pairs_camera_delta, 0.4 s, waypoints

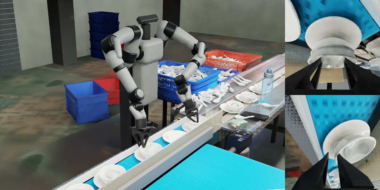R -3 249 1609, 4 100 5, 74 0 -68, 23. L 310 142 1845, 46 86 24, 16 -34 93, 59. Base. Camera 835, 0 -94 -34

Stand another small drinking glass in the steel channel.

R: position x=+2 y=+1 z=-4 grip=-23 | L: position x=+2 y=+2 z=+1 grip=-10
